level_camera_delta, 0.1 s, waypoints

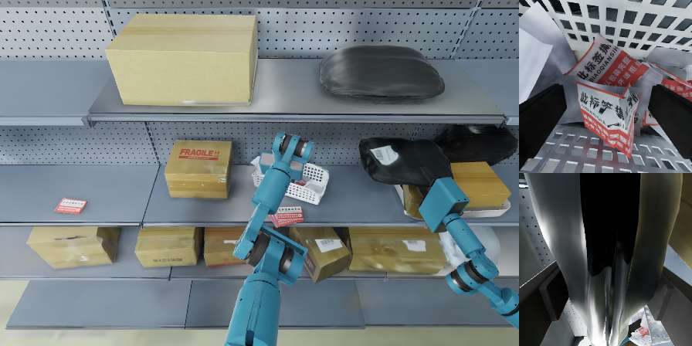R 491 684 643, -15 1 99, 0 100 -1, 49. L 86 824 768, 10 91 39, 97 0 -24, 71. Base. Camera 873, 0 72 69, 100 0 0

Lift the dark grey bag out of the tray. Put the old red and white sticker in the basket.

R500501500500499501458 L500504502500500500501 B500500500
